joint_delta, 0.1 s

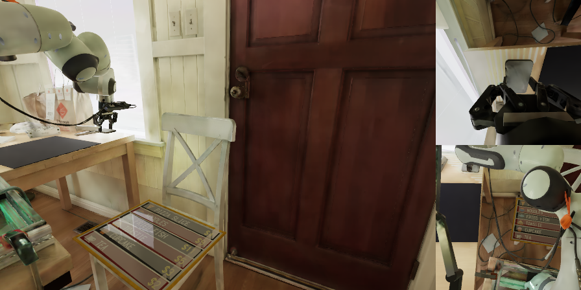R joints 12 78 51 -59 -47 125 -42, 593 539 55, -4 24 -97, -99 -13 1, 63. Camera -20 -708 325, 77 57 -29, 59 -81 -1

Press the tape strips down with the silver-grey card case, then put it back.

R498501499500499501498460
